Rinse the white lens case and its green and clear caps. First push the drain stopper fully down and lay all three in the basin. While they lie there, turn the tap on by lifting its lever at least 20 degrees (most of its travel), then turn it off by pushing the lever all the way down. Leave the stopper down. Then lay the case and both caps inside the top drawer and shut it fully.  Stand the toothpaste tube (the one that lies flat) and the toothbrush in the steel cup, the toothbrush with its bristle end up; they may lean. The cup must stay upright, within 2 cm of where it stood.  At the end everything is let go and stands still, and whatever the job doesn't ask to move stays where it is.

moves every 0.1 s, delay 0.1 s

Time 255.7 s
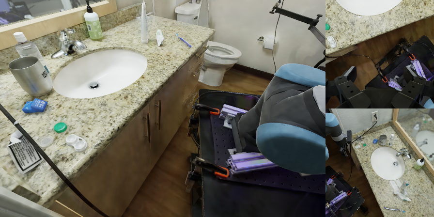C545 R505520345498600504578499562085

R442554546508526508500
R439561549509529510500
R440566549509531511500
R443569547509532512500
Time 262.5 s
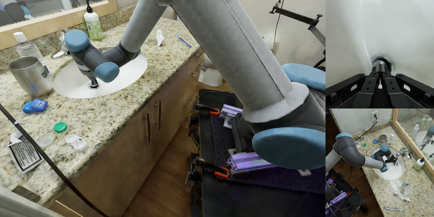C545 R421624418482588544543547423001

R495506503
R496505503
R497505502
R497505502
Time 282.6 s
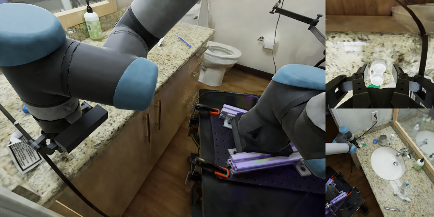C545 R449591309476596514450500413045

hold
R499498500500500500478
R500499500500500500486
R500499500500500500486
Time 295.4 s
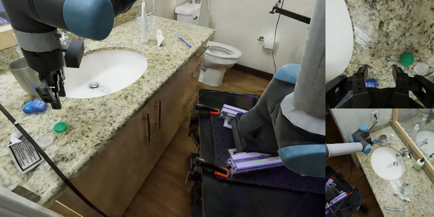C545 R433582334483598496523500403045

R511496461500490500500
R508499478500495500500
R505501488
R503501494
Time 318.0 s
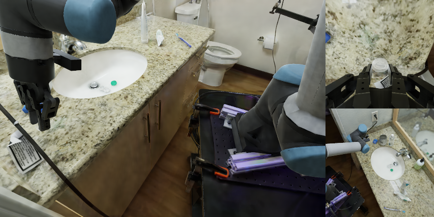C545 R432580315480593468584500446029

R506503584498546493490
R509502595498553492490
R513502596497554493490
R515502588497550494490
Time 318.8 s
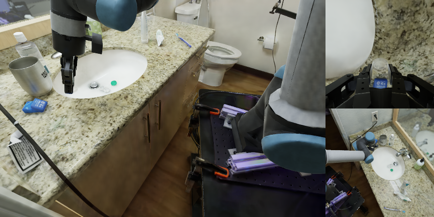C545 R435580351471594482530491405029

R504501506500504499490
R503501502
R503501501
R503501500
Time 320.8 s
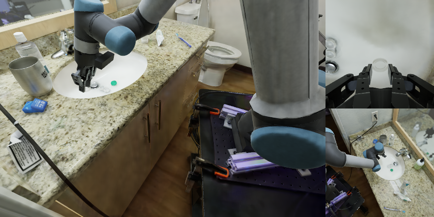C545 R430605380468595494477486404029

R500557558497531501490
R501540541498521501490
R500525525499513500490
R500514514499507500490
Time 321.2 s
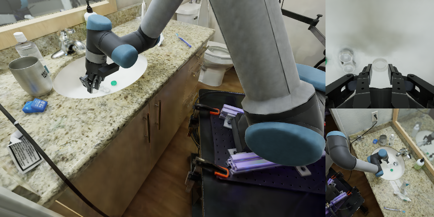C545 R430618394467594500453484413029

R499507508500503500490
R499504505
R499503504
R499502503
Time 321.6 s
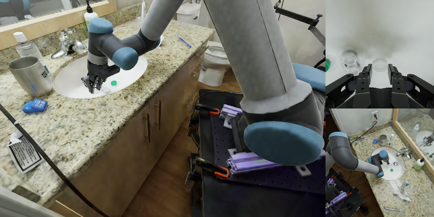C545 R430621396467594501449484415029

R499501502
hold
hold
hold
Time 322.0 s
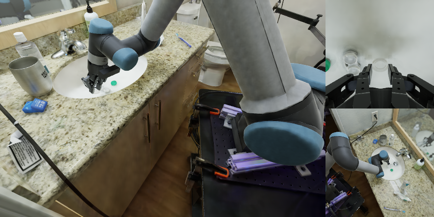C545 R429621397467594502449484415029

hold
R500504499
R500508499
R500511499
R500513499
R500512499
R500511499
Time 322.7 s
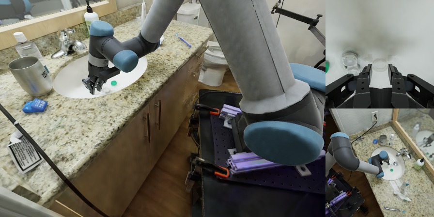C545 R429623397467594502449484415029

R500510499
R500508499
R500506500
R500504500
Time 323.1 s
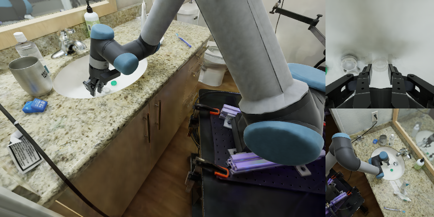C545 R429626397467594502449484415029

R500502500
hold
hold
R500500499500500500516
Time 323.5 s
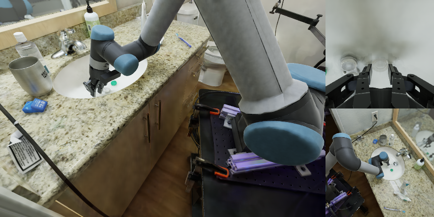C545 R429626397467594501449484415029

R500500499500500500516
R500499499500500500516
R500499499500500500516
R500493499500500500509
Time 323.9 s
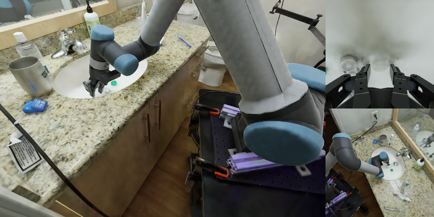C545 R429626397467594502449484415041

R500487499
R500481499
R500480499
R500484499
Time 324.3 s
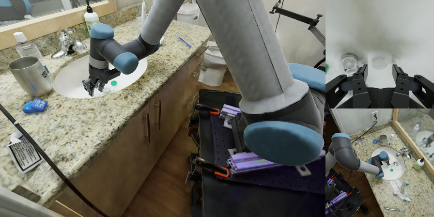C545 R429624397467594502449484415045

R501489499
R501493499
R501496499
R501497499
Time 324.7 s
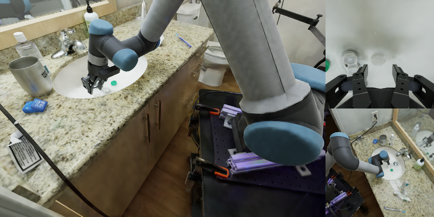C545 R429622397467594502449484415045

R501497499
R501498499
hold
hold
hold
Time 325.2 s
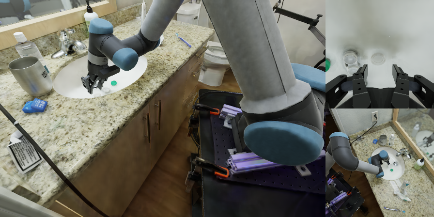C545 R430621397467594502449484415045

hold
R501495501500502501500
R505480503500508504500
R511459504500516508500
R519436506499524513500
R527419505498531517500
R534409503497535520500
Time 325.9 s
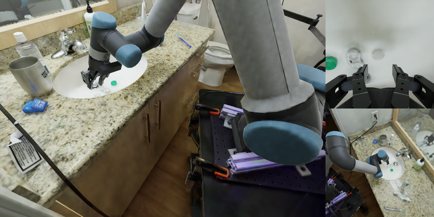C545 R432613397462593505441481422045

R538409501497535522500
R537418498496532520500
R530437498497525517500
R521458498498516512500
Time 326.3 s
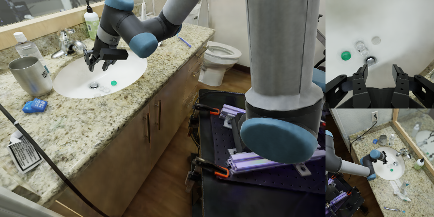C545 R440591398451586516426468441045

R512476499499509507500
R506487500499505504500
R503494501500502502500
R501497501
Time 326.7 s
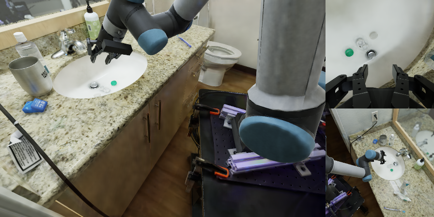C545 R444584397446582520423461450045

hold
hold
hold
hold
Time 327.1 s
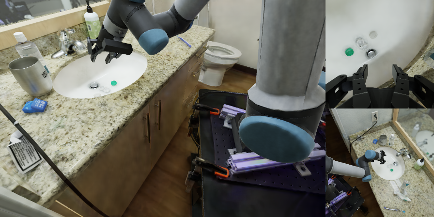C545 R444583397446581520423461450045

hold
R498500501499501501500
R494497505499504503500
R488493510498509507500
R481489517497515511500
R473484524495520516500
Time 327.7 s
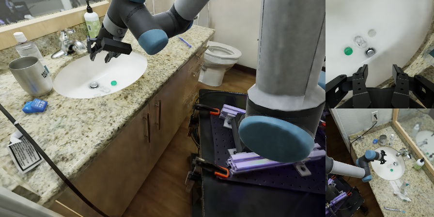C545 R443582398444580522422458453045

R467479529493525521500
R463475532491528525500
R461472533489529529500
R461469533487530532500
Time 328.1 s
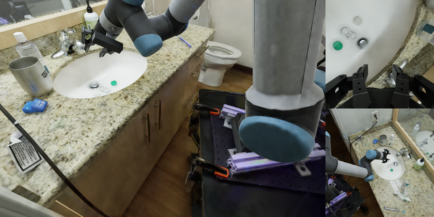C545 R436577405437572529423444471045

R462468531486529534500
R464468529485527535500
R468470526485524534500
R472472522485521532500
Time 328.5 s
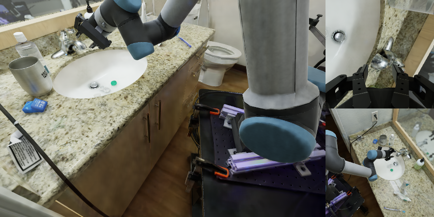C545 R427569413427557539437422496045

R477476518486517529500
R482481513488514525500
R487486509491510518500
R491492506494506512500
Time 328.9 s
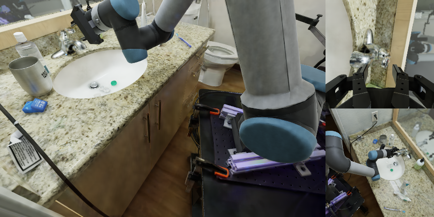C545 R422563417422542545459410514045

R494496503497503507500
R496499502499501503500
R497501501
R498501500
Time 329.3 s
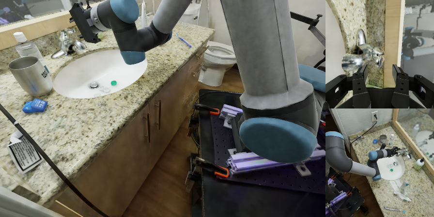C545 R420561418420538547467407519045

R498502500
R498502500
hold
hold
hold
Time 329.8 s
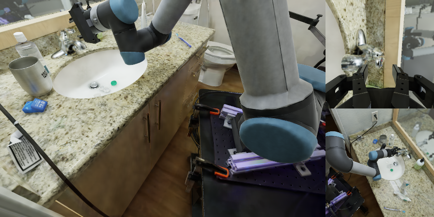C545 R420561419420538547467407519045

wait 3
R499500501500501500493
R498501502500501500493
R493503504500500500481
R488506507499500500481
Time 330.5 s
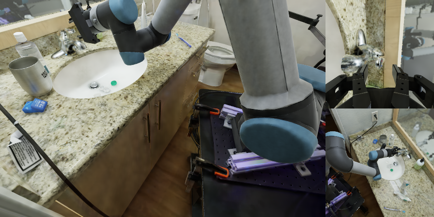C545 R420562419420538547467407519042

R486507508499500500487
R486507508499500500488
R487507507
R489506506
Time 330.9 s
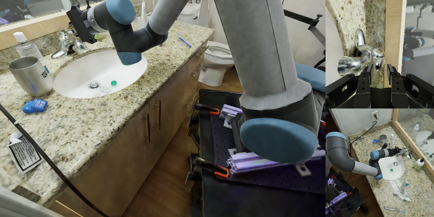C545 R417563420420538547467407519026

R490505506
R492504505
R493504504
R495503503
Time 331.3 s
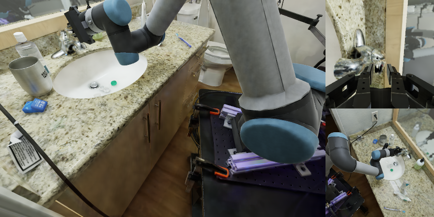C545 R414564422420538547467407519026

R497502502
R495497503
R493491505
R491487506
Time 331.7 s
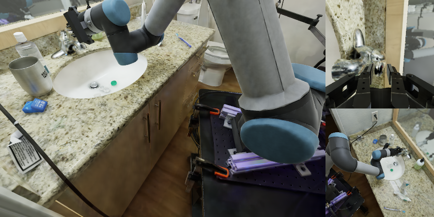C545 R413564423420538547467408519026

R489483507
R490484506
R489482507
R487482508
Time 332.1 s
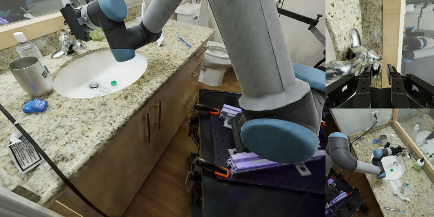C545 R411562424420539547467408520026

R486481509
R484481510
R488484507
R491488505
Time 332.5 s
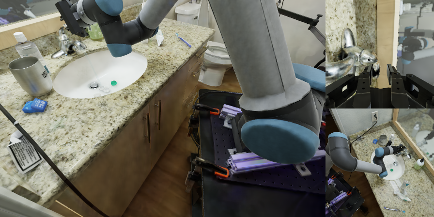C545 R407559426420539547467408520026

R495492503
R498495501
R499496501
R500497500
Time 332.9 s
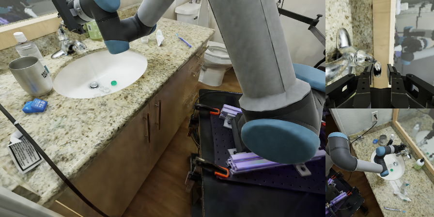C545 R406557427420539547467408519026

R500497500
R500498500
R500498500
R500498500
R500498500
R500498500
R500498500
R500498500
hold
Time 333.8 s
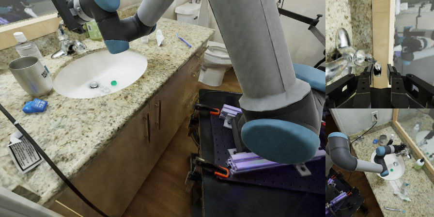C545 R406557427420538547467408520026

hold
hold
hold
hold
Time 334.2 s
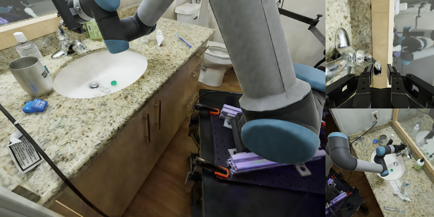C545 R406556427420538547467408519026

hold
R504505498
R507509496
R510514494
R510514494
R512516493
R513518493
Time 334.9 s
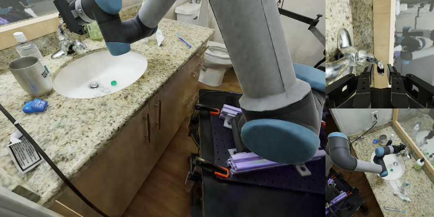C545 R407557426420537547468407519026

R515520492
R513518493
R513520493
R512521493
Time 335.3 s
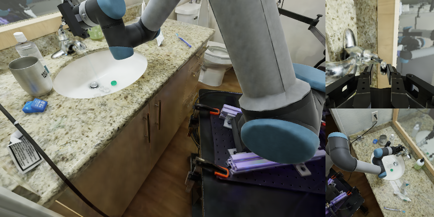C545 R410560424420537547468407519026

R512523493
R511522494
R509521495
R507519497
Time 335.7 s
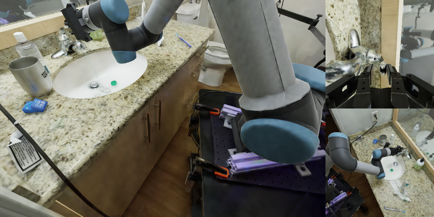C545 R412562423420536547469407518026

R506517498
R504515499
R504514499
R503513499
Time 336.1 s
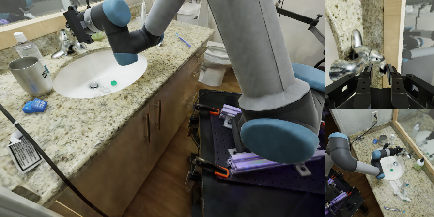C545 R413564422420536547469407518026

R503512499
R502511500
R502508500
R501505500
